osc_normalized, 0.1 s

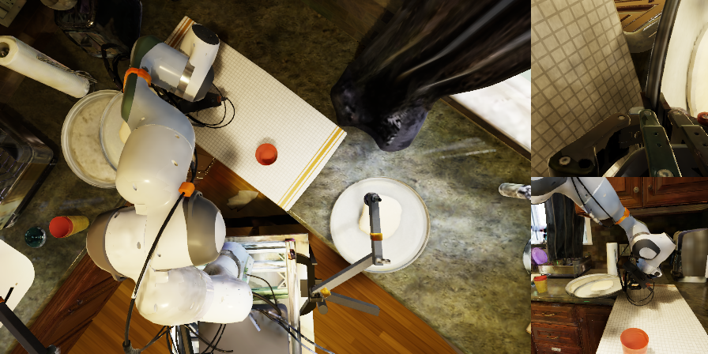R 550 205 72, -35 56 -75, -40 64 66, 7. Camera 331 -191 900, 0 7 -100, 6 -100 -7

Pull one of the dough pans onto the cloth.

[0.049, -0.067, -0.003, 0.002, -0.001, -0.032, 1.00]
